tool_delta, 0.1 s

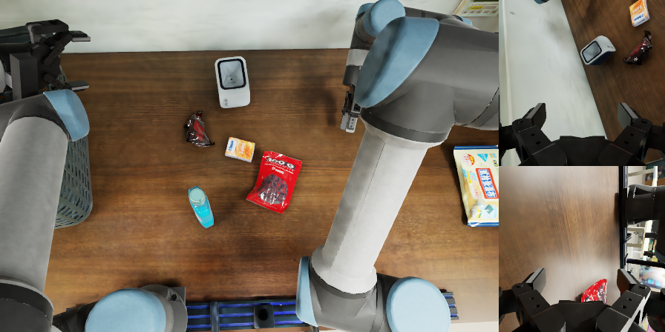R 275 815 437, -16 54 -83, -13 -84 -52, 85. L -301 557 435, 56 60 58, -25 78 -57, 85. Camera 894, 2 93 37, 100 -2 0

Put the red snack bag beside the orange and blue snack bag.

R397536534501490504501 L500500500500500500501
